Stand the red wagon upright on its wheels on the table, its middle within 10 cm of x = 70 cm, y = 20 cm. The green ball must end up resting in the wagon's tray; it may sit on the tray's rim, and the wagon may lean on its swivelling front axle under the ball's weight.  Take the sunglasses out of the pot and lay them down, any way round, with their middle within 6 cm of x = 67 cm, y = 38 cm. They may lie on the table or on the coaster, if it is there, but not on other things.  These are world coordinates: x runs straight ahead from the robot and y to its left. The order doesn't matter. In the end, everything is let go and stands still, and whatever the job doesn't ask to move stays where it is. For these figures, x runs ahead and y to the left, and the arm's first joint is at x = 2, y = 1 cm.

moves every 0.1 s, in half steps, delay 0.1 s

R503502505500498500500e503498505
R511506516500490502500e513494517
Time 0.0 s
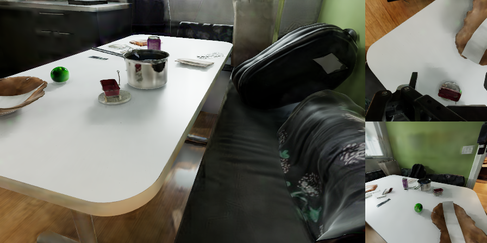C530 R405484367503600494436507576088e345397270

R522512534500480502500e528490535
R538522560501466504500e548484559
R556534583501454504500e570482584
R572550600501444506500e591482607
R588568613499438506500e608490627
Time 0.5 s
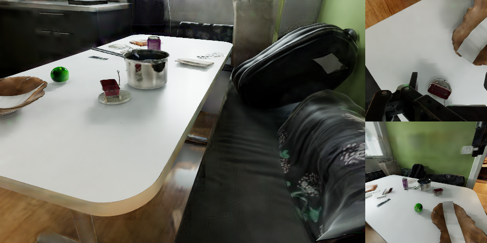C530 R409487375503600496424505565088e350395276

R596586623499430508500e619500641
R603604628499426508500e628516651
R605620630501424506500e631532655
R606636626501422506500e631550655
R601648619501422504500e624566650
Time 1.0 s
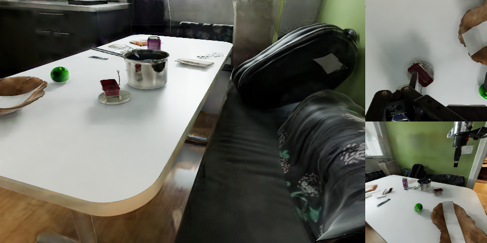C530 R427507397500600498402500521088e371397300

R594654610502424502500e617578641
R588656597502428502500e608588627
R581650581502434500500e596592610
R573638568502440500500e583590594
R561618556502448498500e568582575
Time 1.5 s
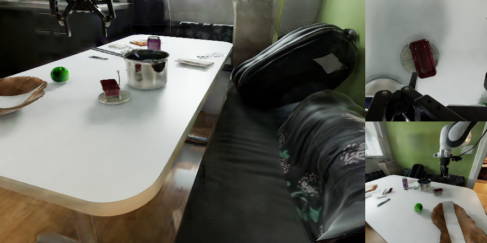C530 R439534411498600498402498481088e388409321

R551592544502458498500e551568558
R539560531503472496500e534548538
R529528521503482496500e519528522
R522506514501490496500
R517496509501494496500
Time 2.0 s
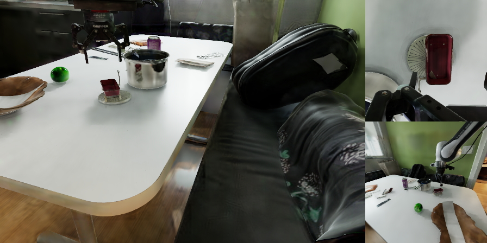C530 R445550417498600498408497461088e396419330

R515494505501494496500
R512496502
R510496500
R508498499
R506498501
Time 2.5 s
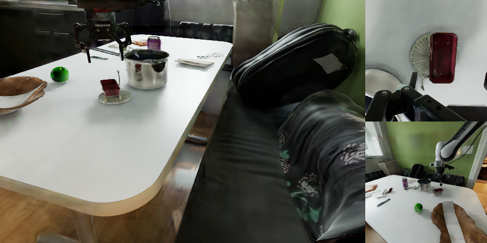C530 R446549417499600499409498460088e396419331

hold
hold
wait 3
R498526500
R496550499
R498566500
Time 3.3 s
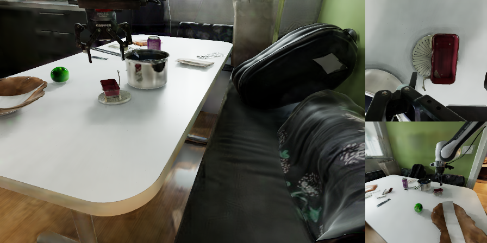C530 R446550417499600498409499459088e397421331

R498572500
R500552502
R502542502
R503532505
R503522505
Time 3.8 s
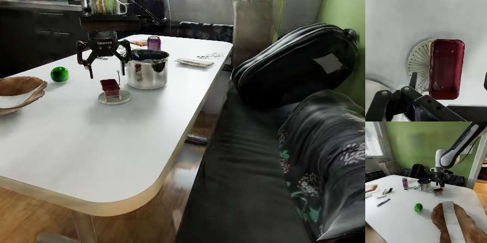C530 R446561417499600498409498458088e399425334

R501522504
R501522504
R501522504
R501522504
R501520504
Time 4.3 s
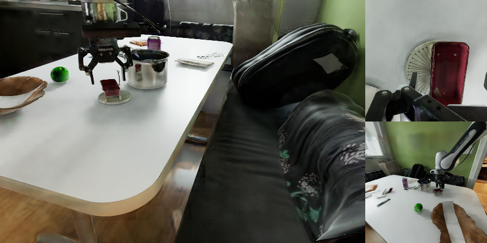C530 R446565417499600498409498458088e400427336

R501520504
R501516504
R503514505
R503508505
R503504505
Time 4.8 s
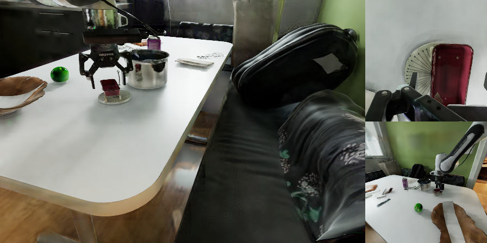C530 R446568417499600498409498458088e401429337

R501502504
R501500504
hold
hold
hold
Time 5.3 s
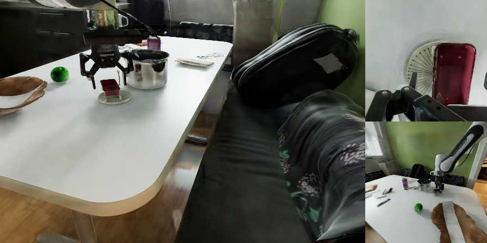C530 R446569417499600499409499458088e401430337

hold
hold
hold
R498500500500502500460
R498500500500502500460
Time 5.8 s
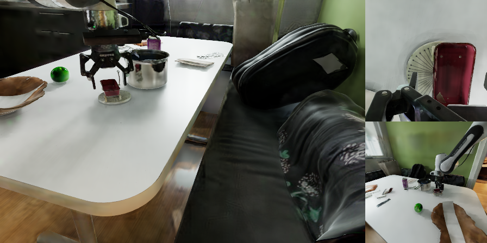C530 R446569417499600499409499459086e401430337

R498500500500500500460
R500500498500500500460
R500500498500500500460
R500500498500500500460
R500500498500500500460
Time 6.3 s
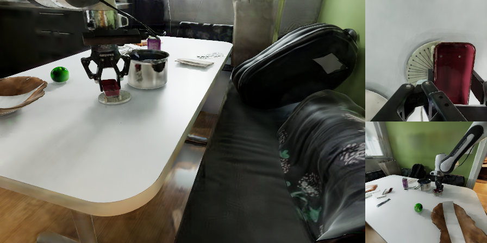C530 R446569417499600499409499460049e401430337

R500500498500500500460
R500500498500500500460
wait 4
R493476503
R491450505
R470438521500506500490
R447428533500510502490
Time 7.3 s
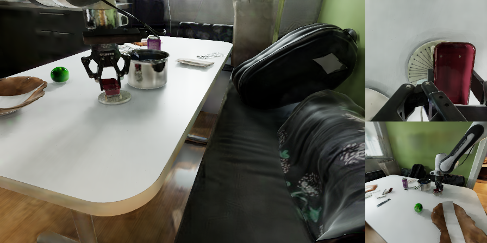C530 R446566419500600500408500460049e399429337

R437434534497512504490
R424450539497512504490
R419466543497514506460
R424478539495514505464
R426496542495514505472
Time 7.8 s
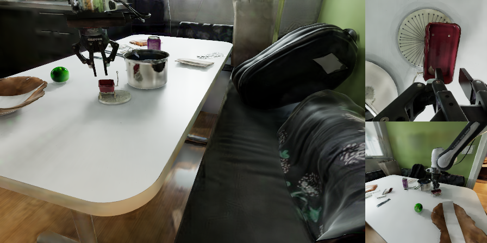C530 R434559428501600501406501466021e394426338

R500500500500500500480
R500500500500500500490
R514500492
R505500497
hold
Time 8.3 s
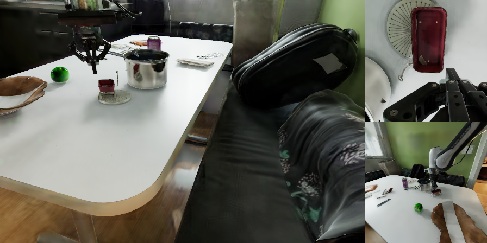C530 R432559429502600500405502469000e392426340

hold
R505502495498498502540
R512504490495498503540
R521508485493498503540
R526508482491498503540
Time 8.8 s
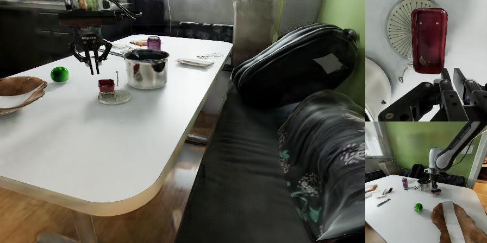C530 R432560429502600500405502469018e392426340

R530508481489498504540
R529508483489496504540
R529508485487496504540
R527508484487496504537
R527510486487496506528
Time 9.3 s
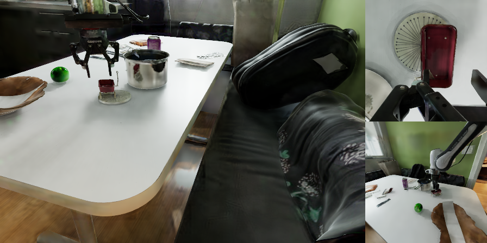C530 R437562425501600495405500470070e394428340

R525510486487496506518
R522514490489498504509
R518516491491498505500
R511518494493496505500
R507518495495496503500
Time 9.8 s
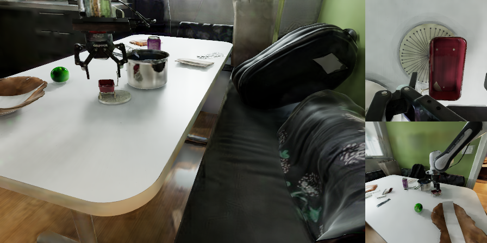C530 R441564423501600491405498470088e396430341

R505516495495496503500
R505516497
R506510499
R506512501
R506514501
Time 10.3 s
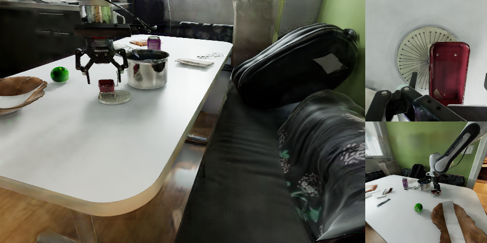C530 R441568422500599489405497470088e397432342

R506514503
R506512503
R507508505
R507504505
R507500505
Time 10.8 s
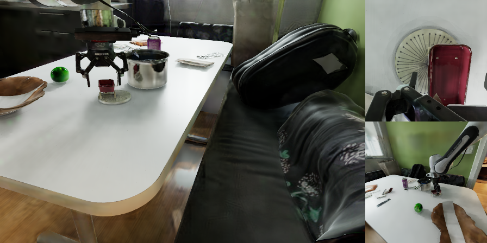C530 R441570421500599489405496470088e397434343

R507500505
R507500505
R505500505
R504500503
hold
hold
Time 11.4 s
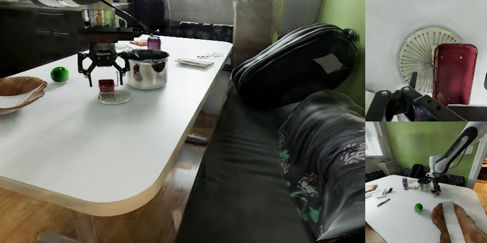C530 R442570422500599489405496468088e397434343

R496500499
R494498499
R494498499
R496498499
R496498497
hold
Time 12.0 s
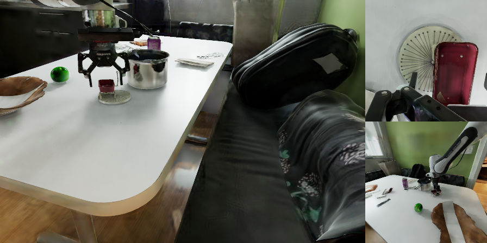C530 R442570422500599489405496468088e398435343

hold
hold
hold
hold
R500498500500500500460
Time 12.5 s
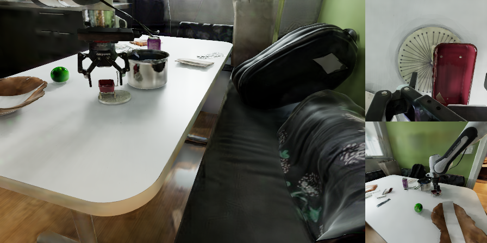C530 R441570422499599489405496468088e398435343

R500498500500500500460
R500498500500500500460
R500500500500500500460
R500500498500500500460
R500500498500500500460
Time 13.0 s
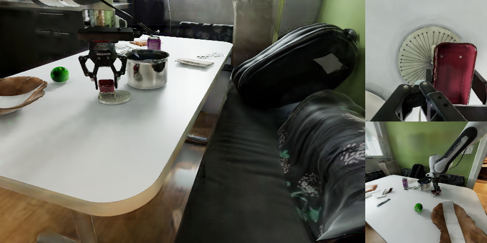C530 R441570422499599489405496468050e398435343

R500500498500500500460
R500500498500500500460
R500500498500500500460
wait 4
R493472503502502500490
R489444506
R466432522504512499490
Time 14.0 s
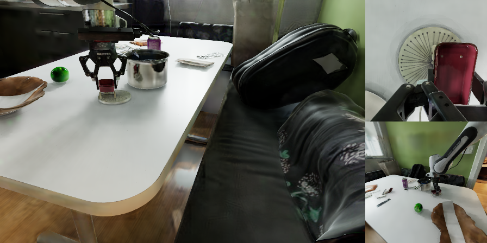C530 R442569423499599489405496468049e397434343

R443430535506520499490
R428440538508526499490
R416468540508528499490
R414492540508530499490
R420508541508530499490
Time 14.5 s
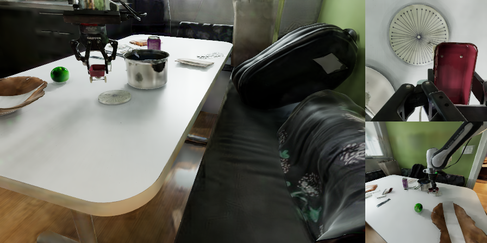C530 R431560431499600493402497479049e393430342

R444510529508522499490
R461522526509520497490
R474530522511518498490
R478536522511518498490
R483532517509516497490
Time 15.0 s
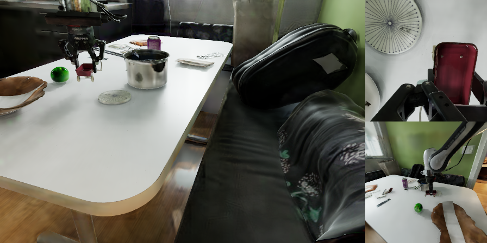C530 R422562435498600496401498488049e390430344

R487530516507512497490
R492528513504508499490
R496526511504506499490
R498524514505506497490
R500524514507506497490
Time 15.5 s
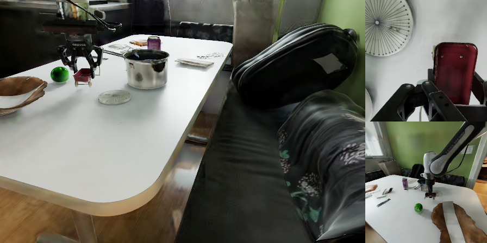C530 R420567435498600497400498491049e389432346

R501524514505506497490
R501520514505506497490
R501518514505506497490
R503516517505506497490
R503512517505506497490
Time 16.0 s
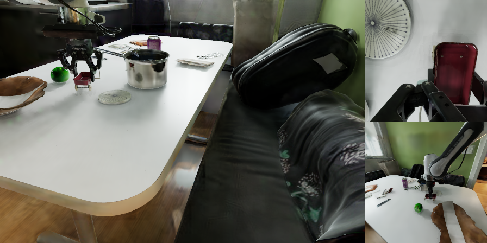C530 R420569435498600497400498491049e390433346

R503510517505506497490
R505508517505506497490
R505508517505506497490
R505506517505506497490
R501506514505506497490
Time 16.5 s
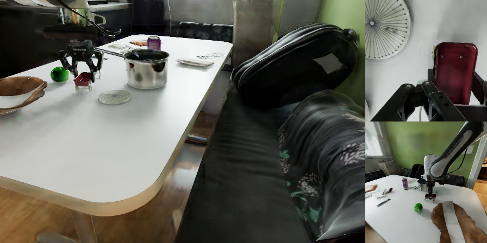C530 R420570436498600498400498492049e389434347

R500506510
R499504506
hold
hold
hold
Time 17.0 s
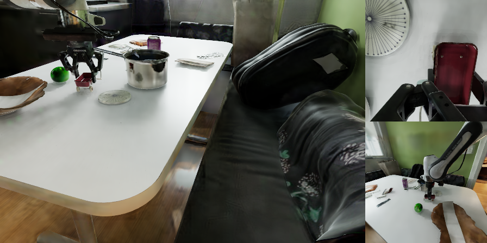C530 R420571437500600499400499494049e388435348

hold
hold
hold
R500498498500498502539
R500498498500498502539
R500498498500498502539
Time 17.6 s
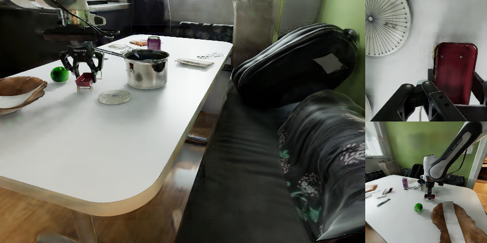C530 R420571437500600499400500494058e388435348

R500498498500498502530
R498500498500498502521
R498500498500498502512
hold
hold
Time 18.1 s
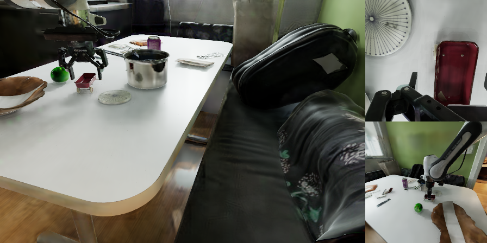C530 R420571437499600499400499494088e389435348

hold
hold
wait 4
R501470496
R501440496
R491406503500494500500
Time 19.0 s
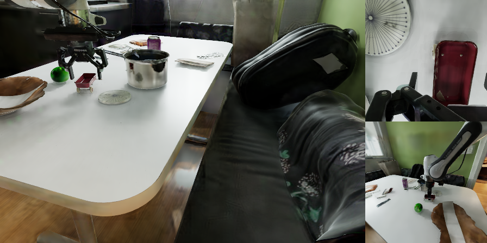C530 R420569437499600499400499493088e388433347

R481382507500488500500
R459392515500476500500
R442412520498464500500
R426446526498460498500
R423472531499460496500
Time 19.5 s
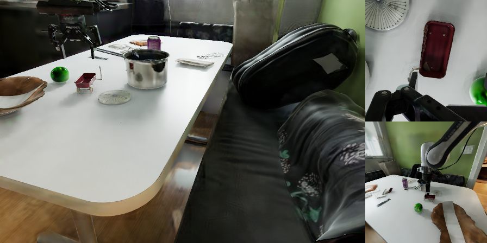C530 R412552442497600500402497478088e386427343

R431488532499464496500
R435494535499464494500
R445498537499464494500
R453502538499468494500
R468504533499476494500
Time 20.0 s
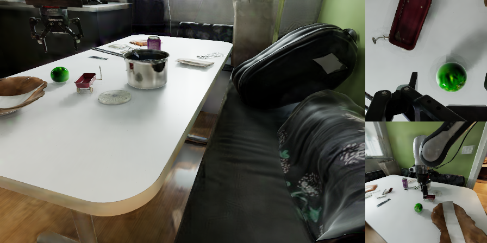C530 R398550447496600499409496458088e382426344

R476506530499480494500
R481506525499482494500
R484506524499484494500
R486504522499486494500
R488504520499488494500
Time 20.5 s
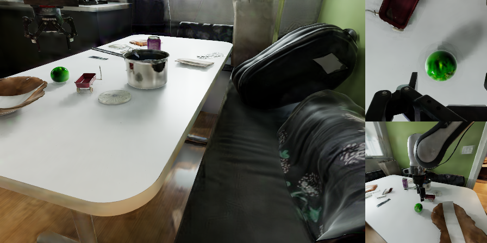C530 R391550451496600499415496447088e381428346

R490504521499488494500
R493504519499490494500
R493504519501490494500
R495504517501492494500
R500504514499494494500
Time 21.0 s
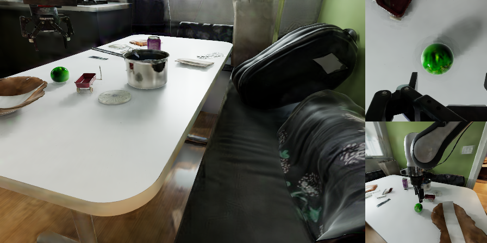C530 R389550453496600499418496443088e380429347

R504504513499496494500
R506504511499496494500
R506504509499498494500
R507504507499498494500
R507504507501498494500
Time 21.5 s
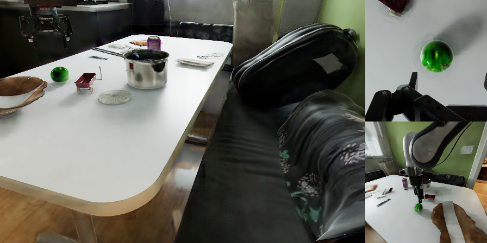C530 R388550454496600499419496441088e380430348

R505504507
R503504505
R503502505
R504500503
hold
